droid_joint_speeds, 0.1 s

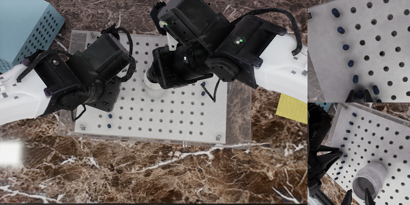R joints 55 110 89 -40 -13 36, 269 -3 127, 11 51 -85, 33 -83 -45, 17. L joints -52 106 70 -38 -10 -31, 267 109 49, 31 -11 -95, -33 -94 1, 14. Camera 0 -4 875, 27 1 -96, 0 -100 -1

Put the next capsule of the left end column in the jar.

[0.00, -0.13, -0.04, 0.04, 0.01, -0.05, 0.81, 0.00, 0.00, 0.00, 0.00, 0.00, 0.00, 0.86]
